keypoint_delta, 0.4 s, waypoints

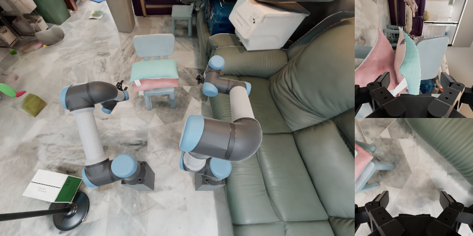R 176 821 690, -7 97 24, 70 22 -68, 85. L -466 1059 934, 39 -5 92, -4 -100 -4, 85. Camera 1494, 0 87 49, 100 0 0

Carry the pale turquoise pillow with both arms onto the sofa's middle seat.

R390647573467445544449504558 L500500500
